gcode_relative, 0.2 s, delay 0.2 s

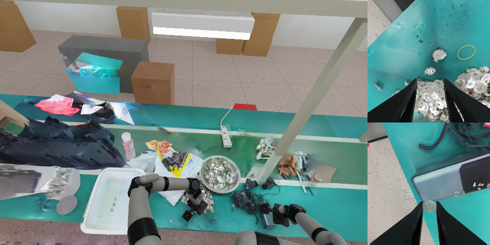R 290 -458 83, -2 -1 -100, 98 -21 -2, 20. L 325 -24 49, 0 0 -100, 58 82 0, 40. Camera -82 54 1170, 70 3 -71, 7 -100 3

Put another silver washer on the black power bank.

T1 G91 G1 X0.7 Y-0.3 Z-0.4 A0.0 B0.0 C0.0 S7.6
T2 G91 G1 X0.0 Y0.0 Z0.0 A0.0 B0.0 C0.0 S41.3
